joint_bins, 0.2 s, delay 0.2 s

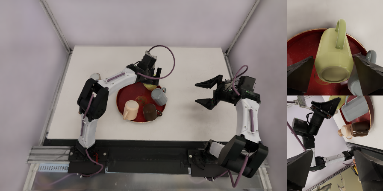R joints -22 66 53 -49 -59 46, 252 -237 233, 55 71 -45, -47 -18 -87, 86. L joints -39 117 93 -26 -8 -21, 408 -4 99, 55 -27 -79, -28 -95 13, 86. Camera -181 16 939, 50 1 -86, 2 -100 0

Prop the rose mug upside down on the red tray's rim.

128 128 128 128 128 128 255 128 120 132 120 129 129 255
